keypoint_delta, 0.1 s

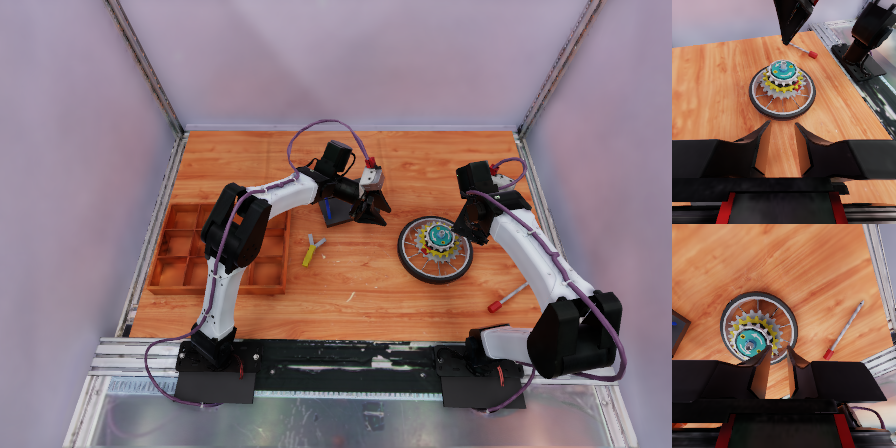R 307 800 447, 28 85 44, 85 -1 -53, 25. L 111 818 514, 92 27 -28, -29 -3 -96, 39. Camera 936, -2 86 51, 100 2 0

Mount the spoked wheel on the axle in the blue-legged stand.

R534511477487514478488516465 L500500500501500504499500496
